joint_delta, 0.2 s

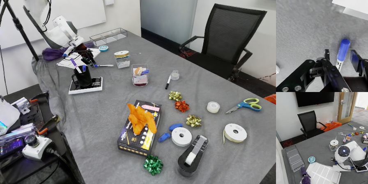R joints 24 38 5 -117 -62 150 119, 542 248 27, 33 -27 -91, 61 79 -2, 43. Camera 268 -735 604, 40 63 -67, 81 -58 -5

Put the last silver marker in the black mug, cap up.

R507523495523495501511501
